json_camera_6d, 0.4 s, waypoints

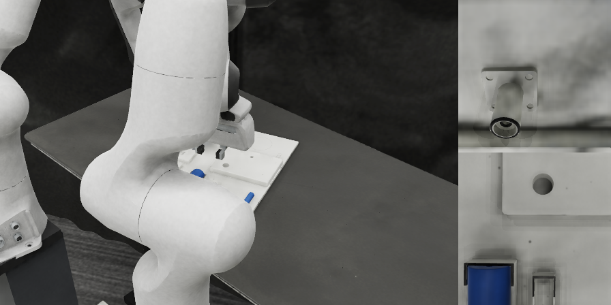R -43 -3 1288, 0 82 57, 91 24 -34, 37. L -139 -22 1461, -25 97 2, 90 24 -35, 11. Camera 840, 0 -82 -57
{"right": {"position": [-0.043, -0.003, 1.288], "rotation": [0.420, -0.514, 0.748, 0.908, 0.241, -0.344], "gripper": 0.037}, "left": {"position": [-0.139, -0.022, 1.461], "rotation": [0.345, 0.070, 0.936, 0.904, 0.245, -0.352], "gripper": 0.011}}

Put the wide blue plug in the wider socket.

{"right": {"position": [-0.043, -0.002, 1.287], "rotation": [0.420, -0.513, 0.748, 0.908, 0.241, -0.344], "gripper": 0.037}, "left": {"position": [-0.138, -0.020, 1.465], "rotation": [0.321, 0.141, 0.937, 0.907, 0.238, -0.347], "gripper": 0.000}}
